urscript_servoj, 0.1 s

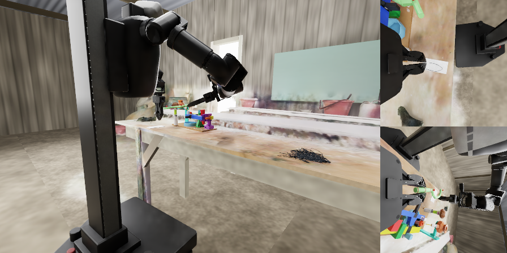R joints -38 -46 51 -88 -33 -5 77, 372 -59 170, -31 87 -38, 94 35 3, 16. L joints -101 53 -126 -111 -27 -26 -56, 351 203 63, 0 0 -100, 5 100 0, 1. Camera -577 -840 258, 76 62 -18, 63 -77 0
servoj([-0.6704, -0.8076, 0.8851, -1.5314, -0.5789, -0.0944, 1.3524]) # right
rq_move(211) # right
servoj([-1.7570, 0.9246, -2.2049, -1.9449, -0.4722, -0.4545, -0.9730]) # left
rq_move(252) # left

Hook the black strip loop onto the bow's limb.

servoj([-0.6699, -0.8101, 0.8843, -1.5349, -0.5786, -0.0905, 1.3473]) # right
rq_move(255) # right
servoj([-1.7615, 0.9253, -2.2023, -1.9476, -0.4702, -0.4569, -0.9743]) # left
rq_move(255) # left
